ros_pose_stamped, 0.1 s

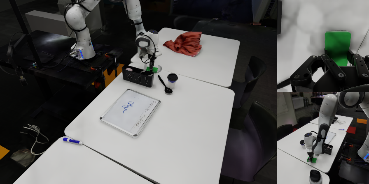R 516 197 16, 0 0 -100, -23 97 0, 49. Camera 943 -1058 929, -30 68 -67, 92 40 0
pose: {position: {x: 0.5155, y: 0.1969, z: 0.0160}, orientation: {x: -0.113, y: 0.994, z: 0.002, w: 0.000}}
gripper: {position: 0.0487}

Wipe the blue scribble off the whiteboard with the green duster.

pose: {position: {x: 0.5146, y: 0.1965, z: 0.0452}, orientation: {x: -0.113, y: 0.994, z: 0.002, w: 0.000}}
gripper: {position: 0.0089}
